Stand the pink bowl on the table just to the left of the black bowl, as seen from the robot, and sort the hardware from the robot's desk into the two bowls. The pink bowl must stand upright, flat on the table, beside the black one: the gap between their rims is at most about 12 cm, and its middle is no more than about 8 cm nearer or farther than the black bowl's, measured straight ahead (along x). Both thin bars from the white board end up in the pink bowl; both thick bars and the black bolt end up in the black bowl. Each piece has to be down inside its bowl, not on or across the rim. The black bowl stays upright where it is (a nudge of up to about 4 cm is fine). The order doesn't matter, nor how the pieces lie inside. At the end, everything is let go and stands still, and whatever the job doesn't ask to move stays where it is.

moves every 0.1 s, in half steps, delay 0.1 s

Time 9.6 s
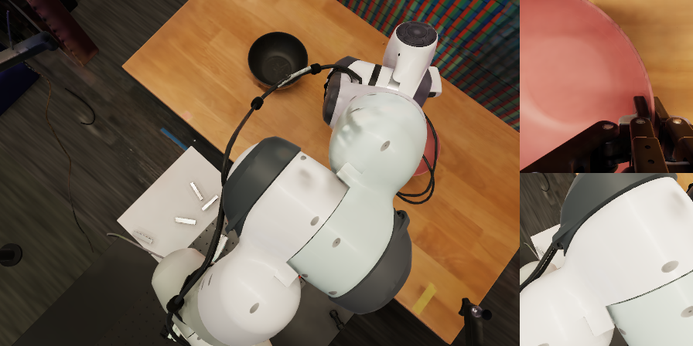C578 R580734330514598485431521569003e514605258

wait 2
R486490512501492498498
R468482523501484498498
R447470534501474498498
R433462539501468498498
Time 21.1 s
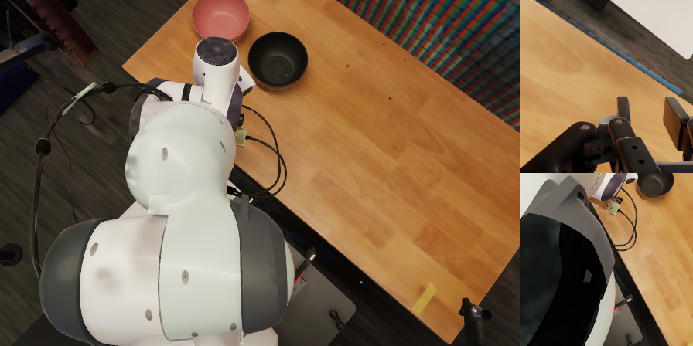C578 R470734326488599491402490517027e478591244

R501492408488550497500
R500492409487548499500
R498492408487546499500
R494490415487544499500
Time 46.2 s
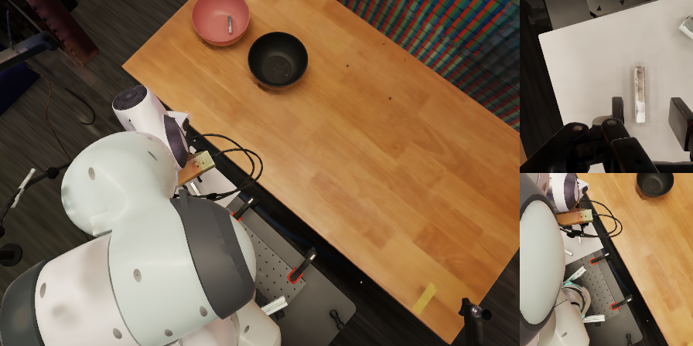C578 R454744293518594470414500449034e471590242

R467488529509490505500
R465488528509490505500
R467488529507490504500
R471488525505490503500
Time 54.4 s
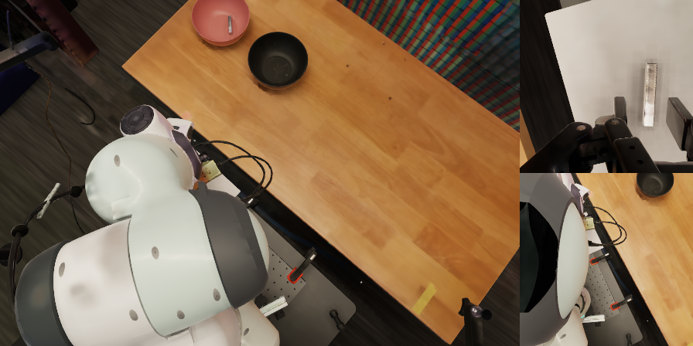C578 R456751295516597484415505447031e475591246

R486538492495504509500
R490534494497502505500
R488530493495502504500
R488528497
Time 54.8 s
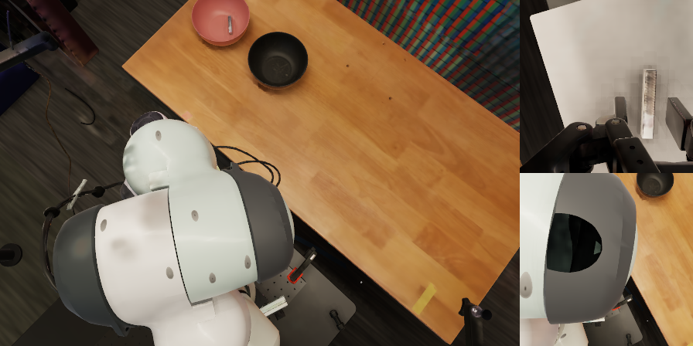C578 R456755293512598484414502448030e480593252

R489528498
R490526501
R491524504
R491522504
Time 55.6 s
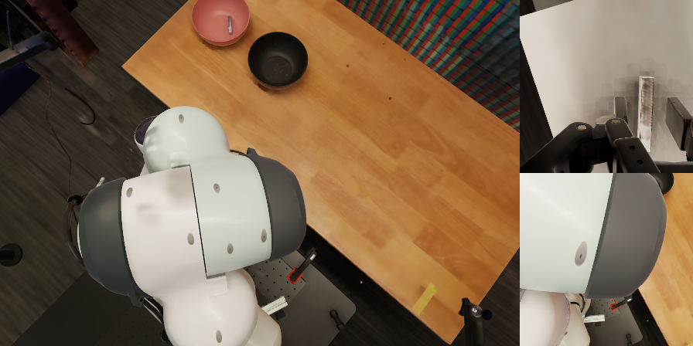C578 R455759292511598483414501449030e483596258

R494510506
R494510506
R494508503
R496506502
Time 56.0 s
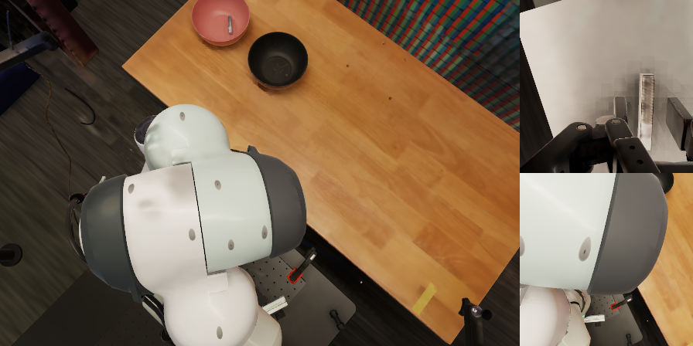C578 R455760293511598483414501449030e484596259

R499504502
hold
hold
R504498498
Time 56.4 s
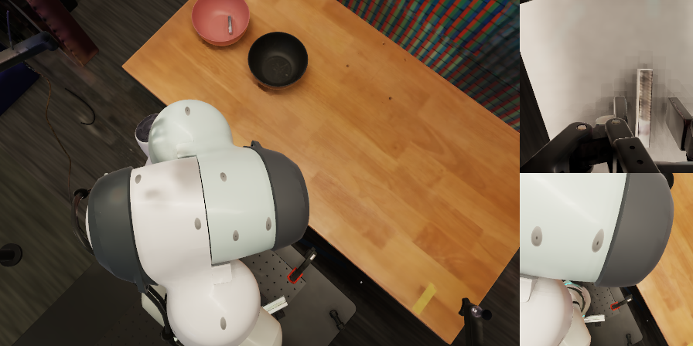C578 R454761293510598482414500449030e484597260

R504498498
R504498498
R504498498
R503498499
R503498499
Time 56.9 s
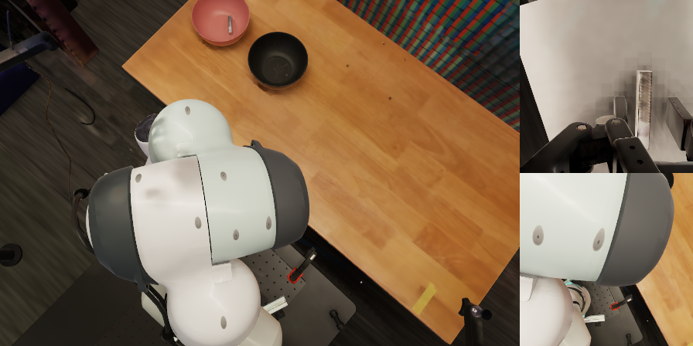C578 R454761293510598482414500449030e484597260

R502498501
hold
R502498501503500499470
R502498501503500499470
R502498501502500501474
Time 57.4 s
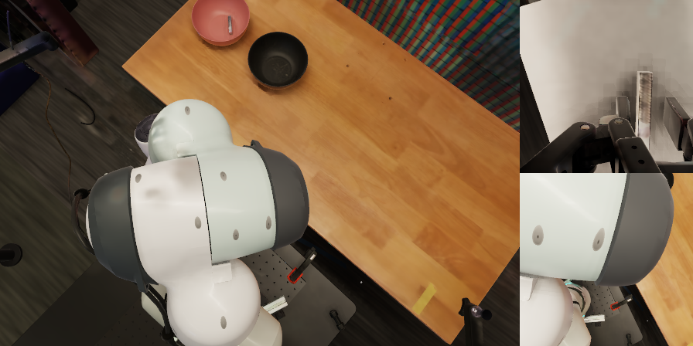C578 R454761293511598482414500449022e484597260

R502498501500500500483
R503498499500500500492
R503498499500500500492
R501498498500500500492
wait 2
R500500496
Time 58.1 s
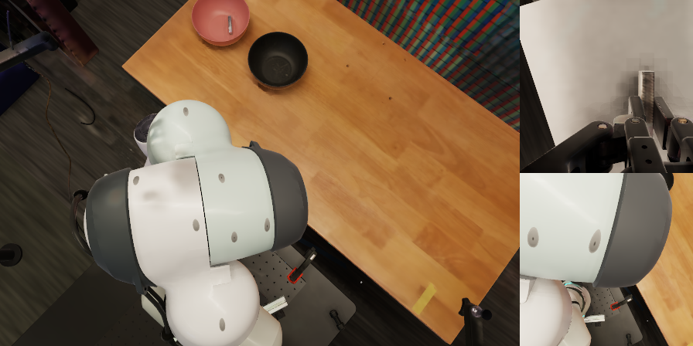C578 R455761293511598482414501449009e484597259

R500500496
R500500496
hold
R499486497
R498472499
R501444505
R507422511
R518408520502496497492
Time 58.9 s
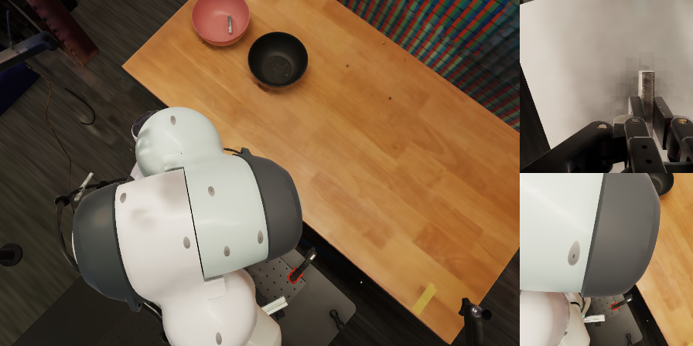C578 R452757293508598481413497450009e481595254

R529402529504494493492
R532428524506494490492
R527454518506494490492
R516478509504496493492
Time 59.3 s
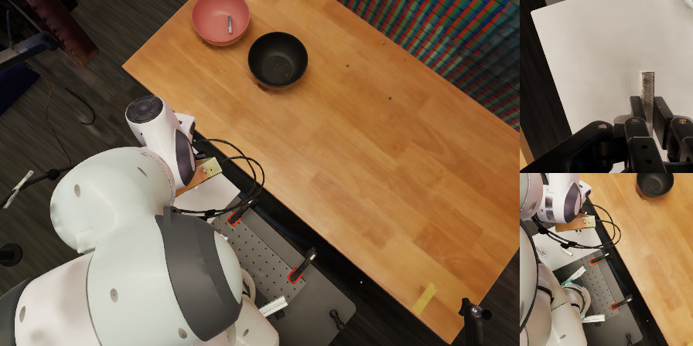C578 R454745296509598481413499450009e467590237

R504492500
hold
hold
R495498501
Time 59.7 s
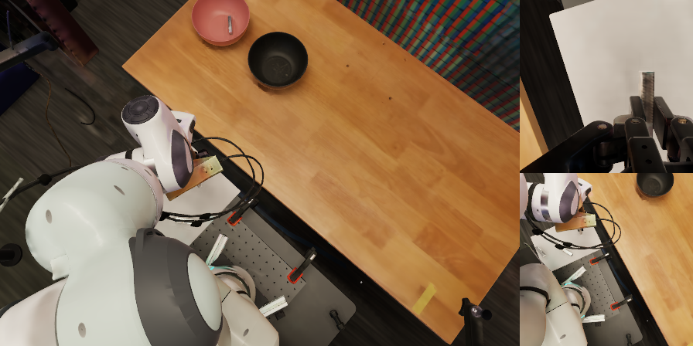C578 R456743296512598483414501449009e464590233

R496498502
R496498502
R495498504
R495498504
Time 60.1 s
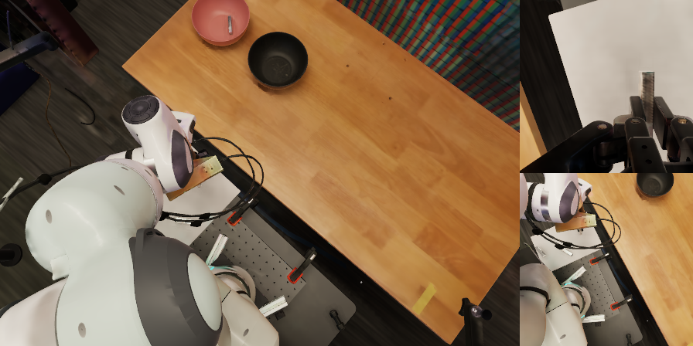C578 R455743296512598483414501449009e464590233

R495498504
R498498503
hold
hold
hold
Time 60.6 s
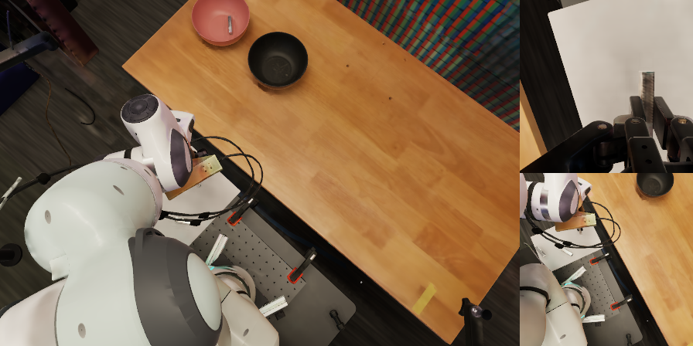C578 R455743297511598483414501449009e464590233

hold
R501496522502502501492
R504492544502504501492
R508488570504508500492
R509486587504512500492
R507488595503514502492
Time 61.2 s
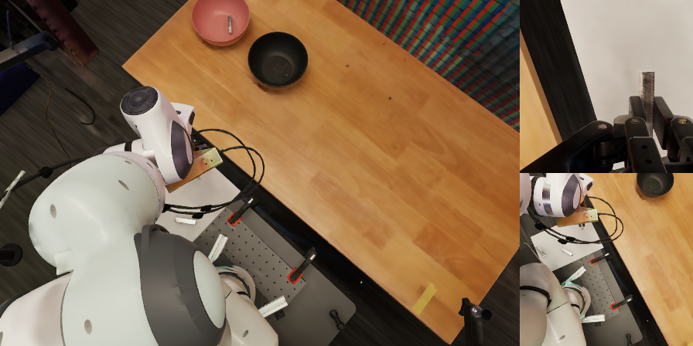C578 R456741303512598485414503450008e465590235

R503488597502514504492
R502490599501514505492
R501490600501516505492
R503492602502516504492
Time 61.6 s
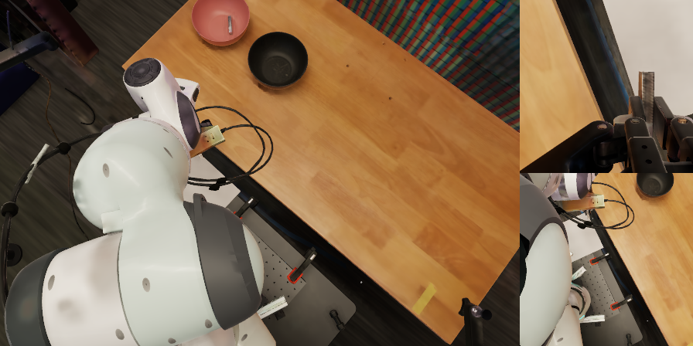C578 R458736319511599487411505455008e475591244

R503492602504516505492
R502494599504514505492
R502496599504514505492
R499496599503514502492
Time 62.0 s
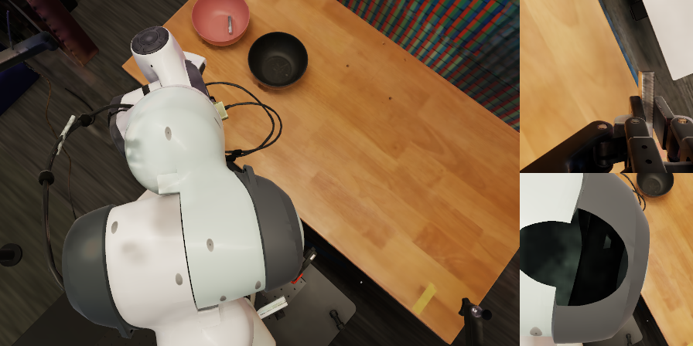C578 R459733331509599489408504461008e483593252

R499498599503514502492
R500500602504514500492
R502504603506514501492
R504506604506514501492
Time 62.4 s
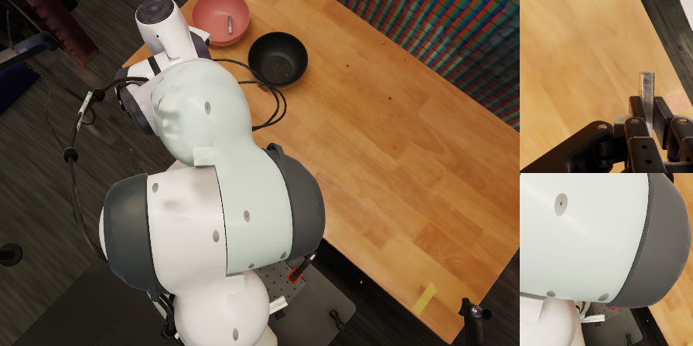C578 R460730346508599492406504467008e489597259

R504510604506514501492
R505512605506514501492
R505512605506514501492
R507514606506514501492
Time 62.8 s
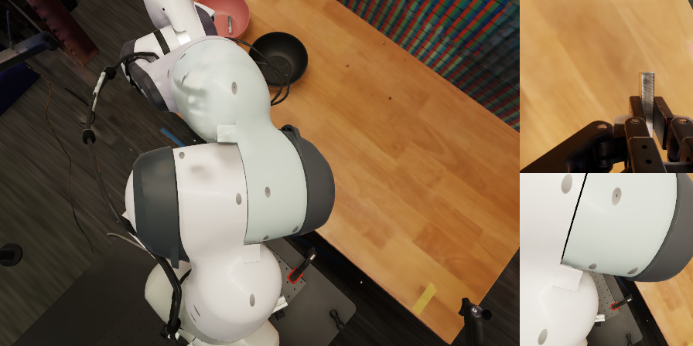C578 R461728362505600496404504473008e493603267

R506516608506514501492
R508518609506514501492
R508522609506514501492
R509524610507514500492
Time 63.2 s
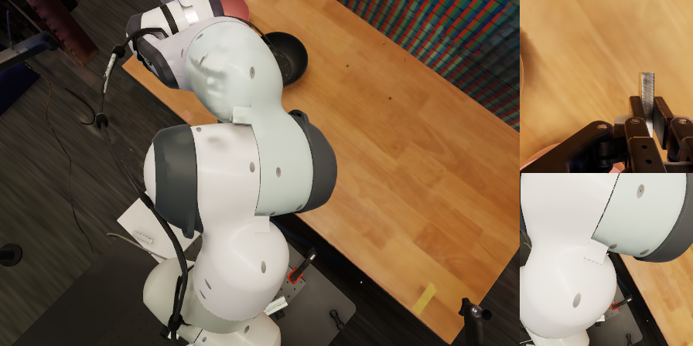C578 R462726375503600499402503479008e494608273

R509526610507514500492
R509526610507514500492
R509528610507514500492
R511528611509514501492
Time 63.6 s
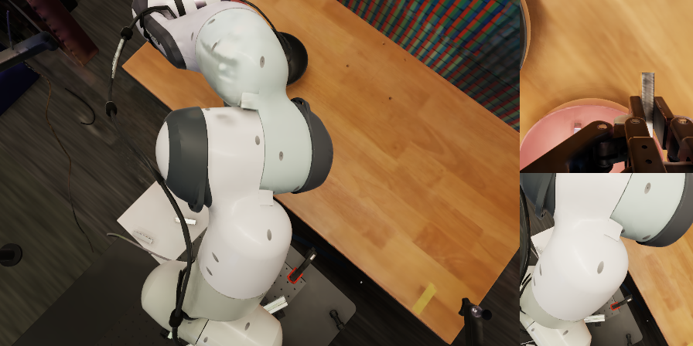C578 R464725389501600503401502485008e495615281

R511536611509514501492
R511542611507514500492
R511560604505514499492
R511578599505514499492
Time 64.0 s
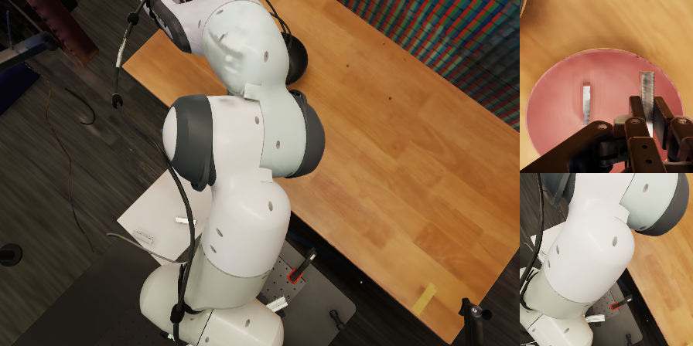C578 R465725404499600508400500490008e494624288

R509594580504510498492
R508602561502508497492
R506596545502506497492
R506580534503506495492
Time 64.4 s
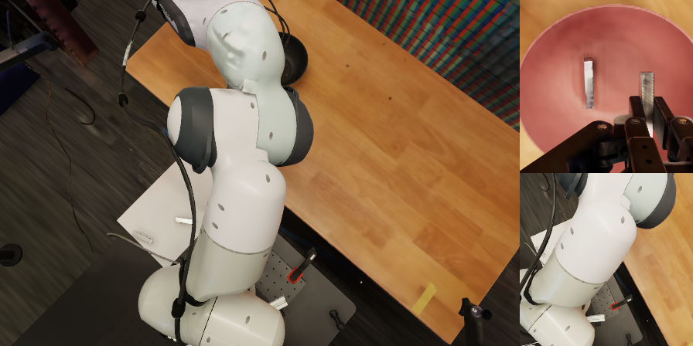C578 R465734413497600509400498494008e493634295

R507568527503504495492
R507560523504504493492
R507556520504502493492
R506554517504502493492
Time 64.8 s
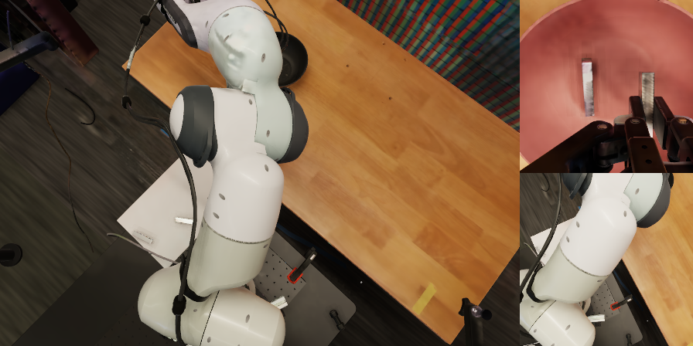C578 R466740416497600508400498495008e492640297

R504552516504502493492
R504552516506502494492
R505550515506502494492
R505546515506502494492
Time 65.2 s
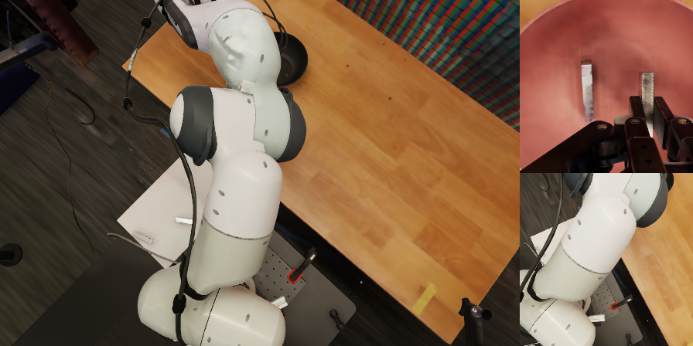C578 R465744416497600508400498495008e491643298

R505544515506502494492
R504540514506502494492
R504536514506502494492
R505534512504502493492
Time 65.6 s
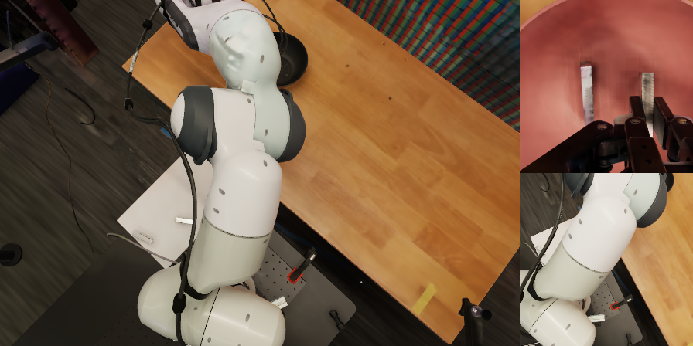C578 R466745416497600508400497495008e491644299

R505534512504502493492
R505534512504502493514
R503530511505502496511
R500522507504500498511
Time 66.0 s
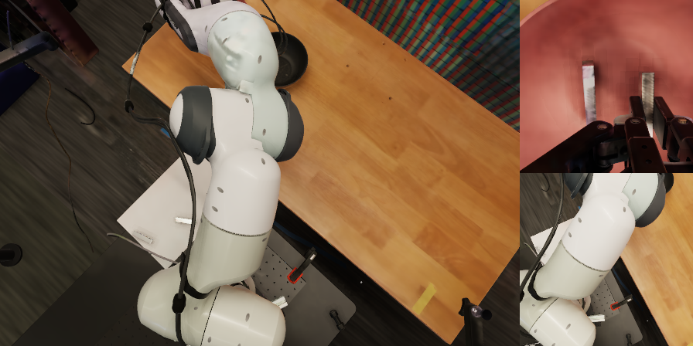C578 R466748417499600509400500496018e491645299

R502510504
hold
R502494501
R501494498
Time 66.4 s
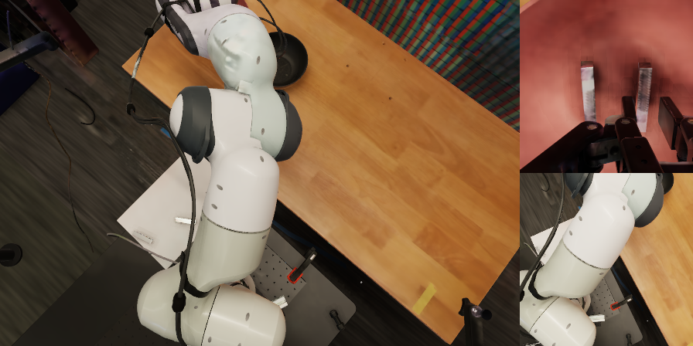C578 R466750418500599511400500496019e490647300

R499496497
R499498495
R499498495
R499498495
R499498495
R499498495
R500498496
R500498496
R500498496
R500498496
R500498496
R500498496
R500498496
R500498496
R500500496
R500500496
R500500496
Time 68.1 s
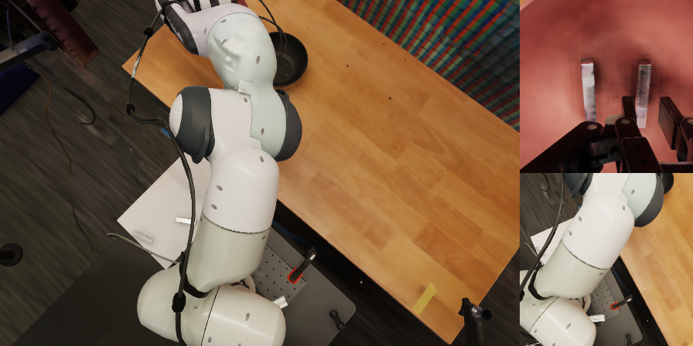C578 R466749418500599511400500496019e490646300

hold
hold
hold
hold
hold
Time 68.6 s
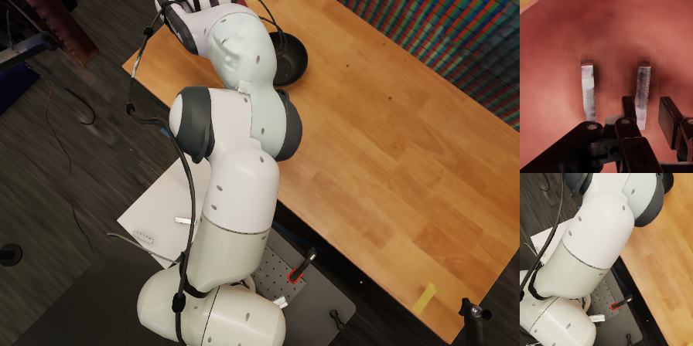C578 R466749418500599511400501496019e490646300

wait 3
R498484499
R498468496
R496442491
R496422484
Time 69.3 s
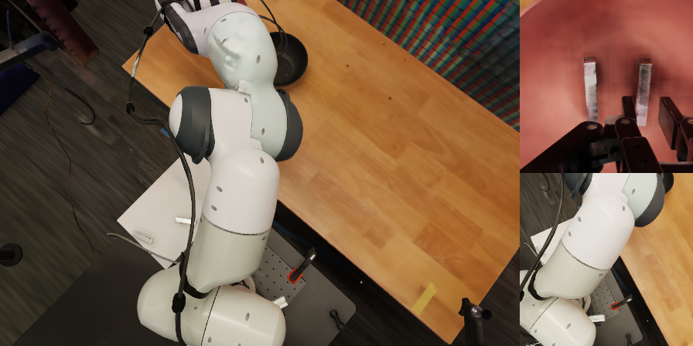C578 R466746418500599511400501496019e490643299

R493414465497496498515
R489416447496492495515
R485436424495486492512
R483452406494480490500
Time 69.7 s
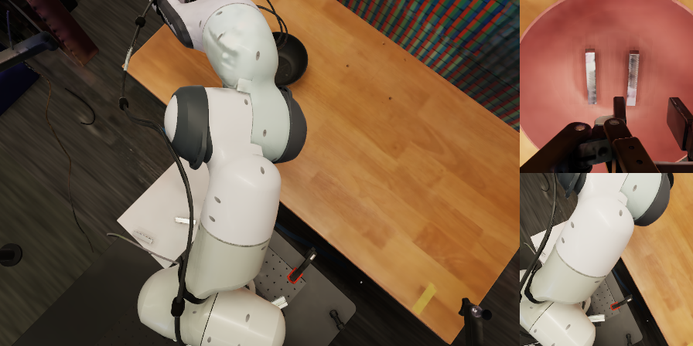C578 R465735415501599511400502494033e491636296

R483474395493476489500
R485486391494472487500
R486494394495472485500
R486496399497470485500
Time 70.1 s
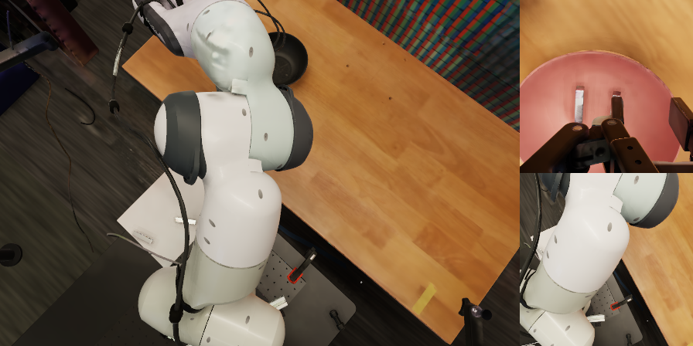C578 R461731398506600505402507482035e491623288

R484496405499470486500
R483494406501468487500
R483492411500468488500
R483490411500468488500
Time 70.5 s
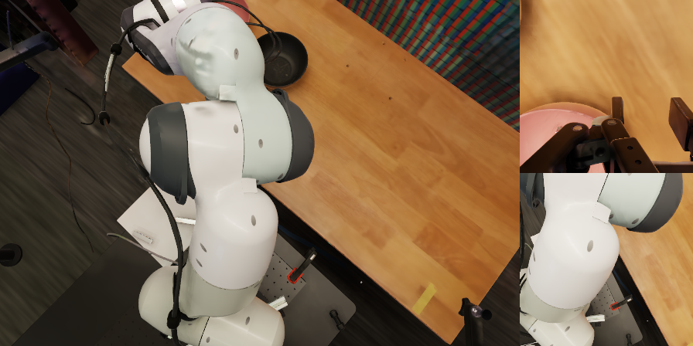C578 R459732384512599502405512470035e489615282

R481490414500468488500
R480490416500468488500
R479490418500468488500
R477490421500468488500
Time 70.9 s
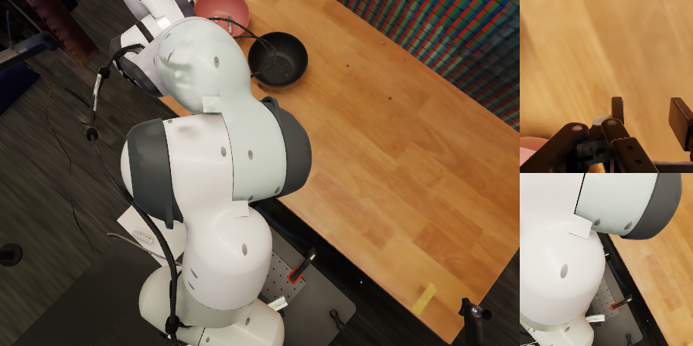C578 R456733367519598498412516455035e487607275

R476490423499468490500
R475490425500468493500
R475490427500468493500
R475490427500466493500
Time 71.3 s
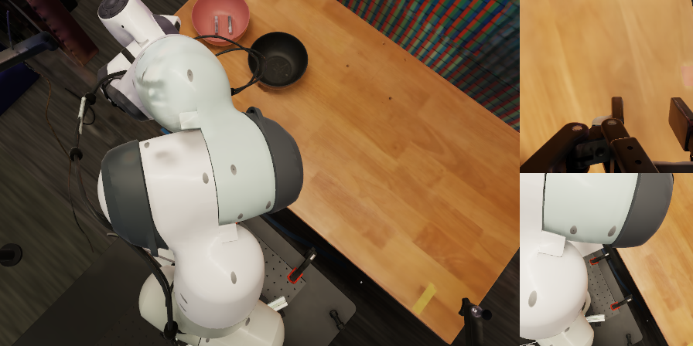C578 R454734353525597496419518445035e484602269

R473490428499466495500
R470490429499466495500
R469492431499468497500
R467494430498468499500
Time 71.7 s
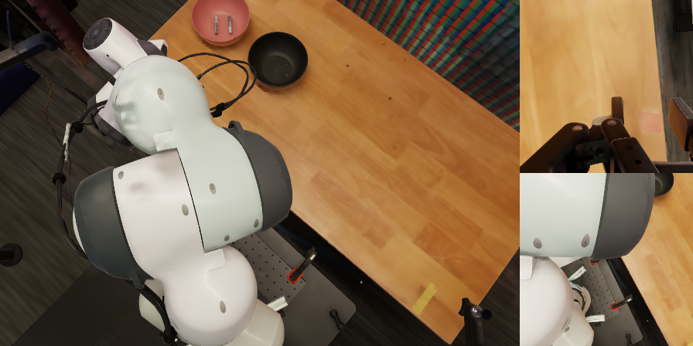C578 R452735339530595495428519433035e480598262

R464494430498470499500
R463494429496470500500
R460494430497470501500
R459494432496470502500
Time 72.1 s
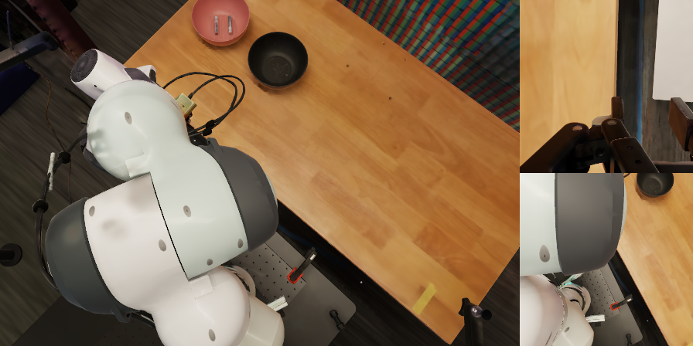C578 R449737324535594494438518423035e476595255

R458496433496468502500
R455496434496468502500
R454496436496468502500
R451496434496468502500
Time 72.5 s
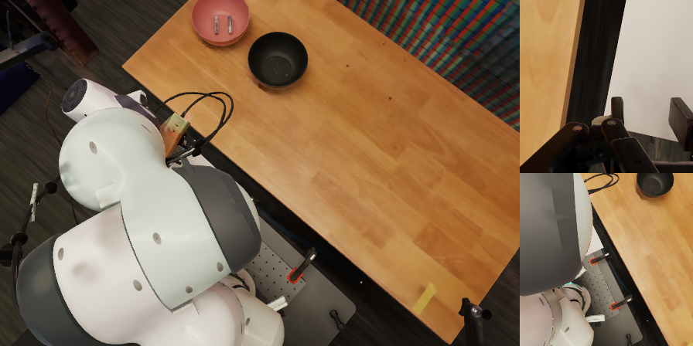C578 R447739307538592491450513414035e471592248

R448498435496468502500
R447498436498468503500
R445498435498468503500
R445498435495468504500
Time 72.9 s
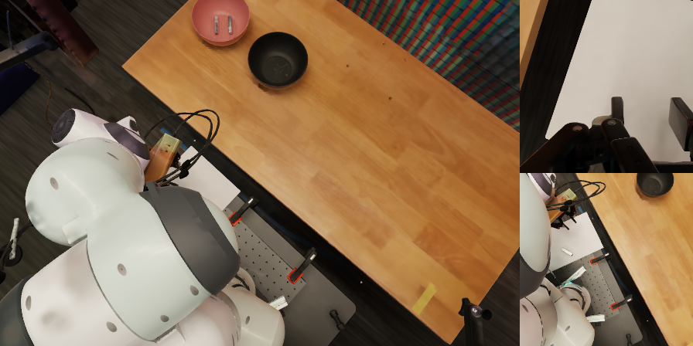C578 R445741293541591490461508408035e467591241

R445498440497468505500
R448496467499474506500
R450496475500476507500
R448496481500478507500
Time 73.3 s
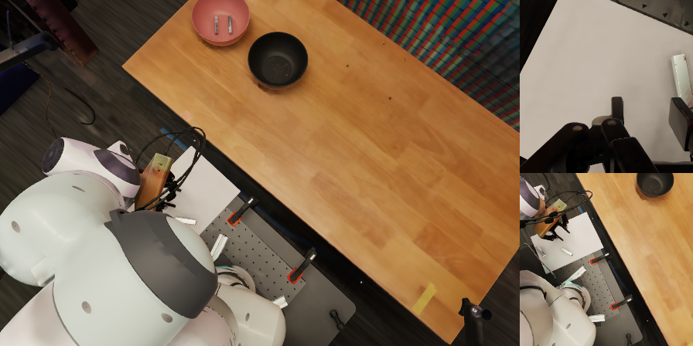C578 R443743282544589490470504405035e464590235

R444498481499480509500
R445496484499482509500
R444496488501484510500
R445494498501484510500
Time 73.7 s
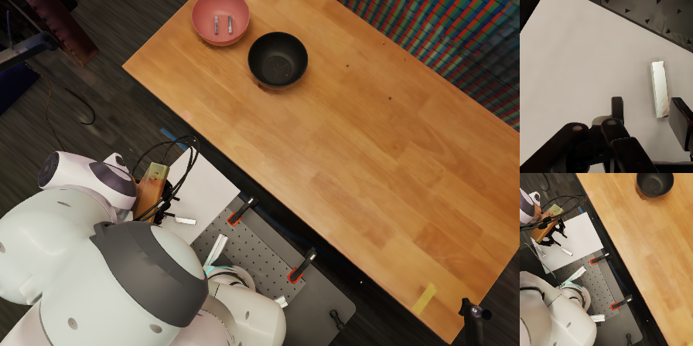C578 R443743276546588490475502403035e462590232

R448494502504486509500
R447494503503486511500
R446494501501486510500
R444494500501486510500
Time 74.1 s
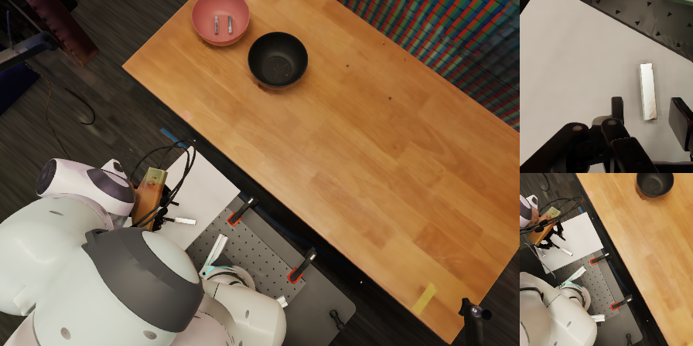C578 R442744273547588490478501402035e462590230

R443494501501486510500
R445494507503488511500
R447494511503490511500
R450492514504490509500
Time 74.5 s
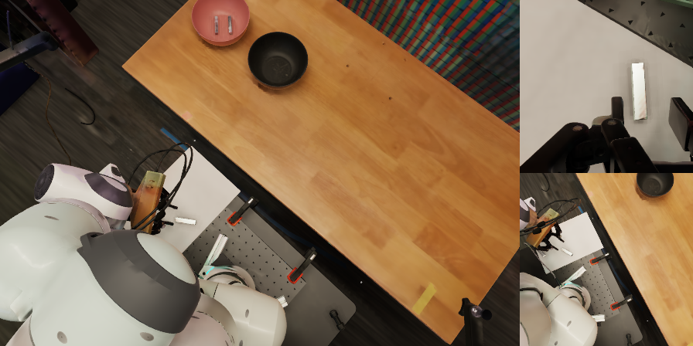C578 R442744271547588490480499402035e461590230

R449492516504490509500
R449492516503490511500
R449492516503490511500
R453492516504492509500
R464492514503496506500
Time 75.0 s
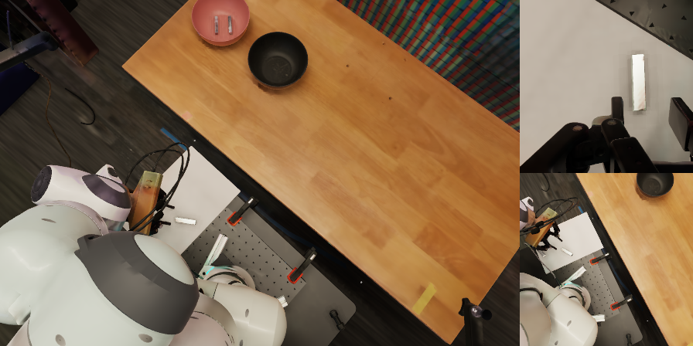C578 R439744272545589492483500401035e461590229

R479494508
R491498504
hold
hold
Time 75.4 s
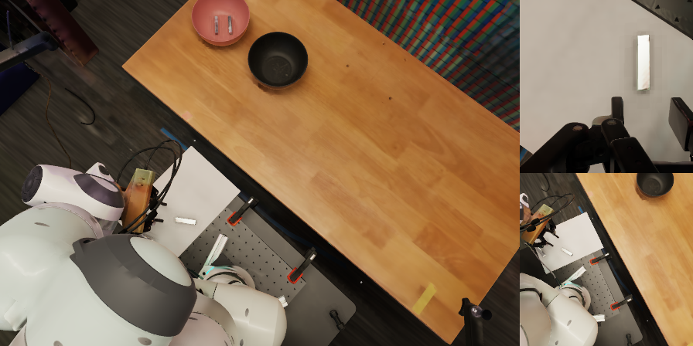C578 R435743273543590494485501401035e461590229

R503502499
R503502499
R503502499
R503502499
R503502499
R503502499
R503502499
R503502499
R522522490500502504500
R542542480501502510500
R542542480501500510500
R544548480500500507500
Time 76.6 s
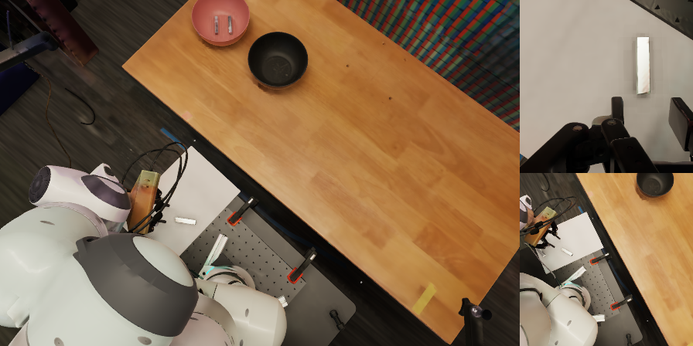C578 R438747272540591493483500402035e462590230

R539546486501498505500
R532548489501498505500
R520542486500500507500
R511540486498502508500
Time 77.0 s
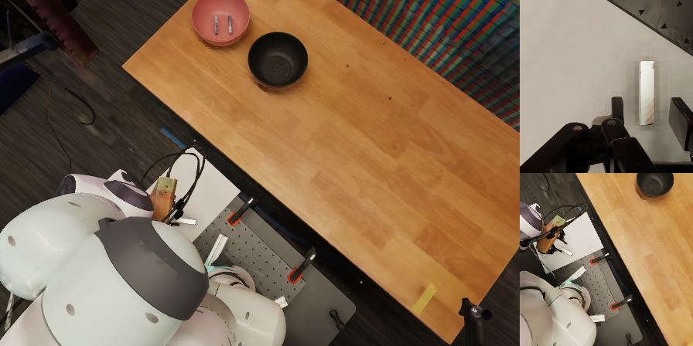C578 R444751271540592495485502401035e463590235

R504534486499502506500
R502532489
R499528490
R497526494
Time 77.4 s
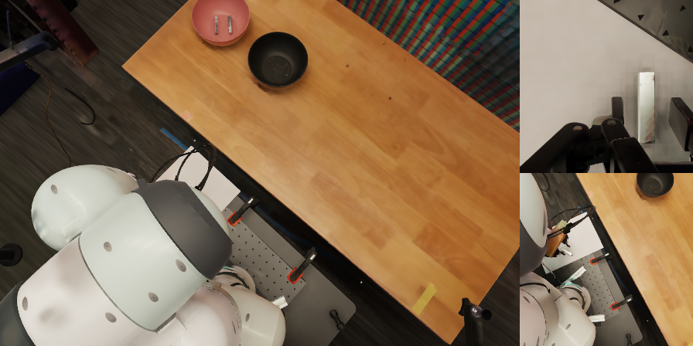C578 R447756270538592495484501401035e467591244

R493524496
R491520499
R488518500
R488514500
